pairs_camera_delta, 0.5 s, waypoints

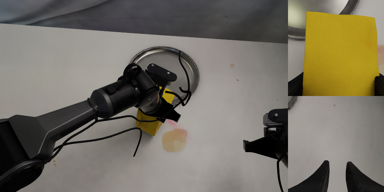R 307 87 588, 15 -20 97, 98 -7 -16, 20. L 31 36 708, 18 24 95, 84 47 -28, 56. Camera 734, 0 -52 -85

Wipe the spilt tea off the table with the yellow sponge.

R: position x=+0 y=+0 z=+0 grip=+1 | L: position x=+0 y=-2 z=-4 rotation rx=+0.4 ry=+0.4 rz=-0.4 grip=-6
